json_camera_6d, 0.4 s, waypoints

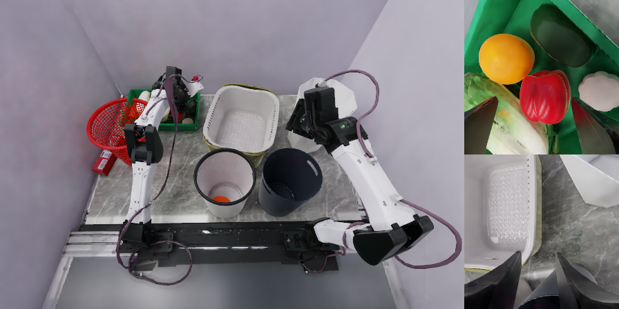R 214 -101 718, 1 -35 94, 93 34 11, 41. L -256 -250 1033, 9 -11 99, 59 81 4, 87. Camera 864, 2 -51 -86
{"right": {"position": [0.214, -0.101, 0.718], "rotation": [0.357, -0.874, -0.331, 0.934, 0.338, 0.114], "gripper": 0.041}, "left": {"position": [-0.256, -0.250, 1.033], "rotation": [0.803, -0.580, -0.135, 0.589, 0.807, 0.036], "gripper": 0.087}}

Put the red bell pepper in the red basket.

{"right": {"position": [0.214, -0.101, 0.718], "rotation": [0.357, -0.873, -0.332, 0.934, 0.338, 0.116], "gripper": 0.042}, "left": {"position": [-0.263, -0.238, 1.068], "rotation": [0.806, -0.580, -0.115, 0.586, 0.810, 0.019], "gripper": 0.088}}
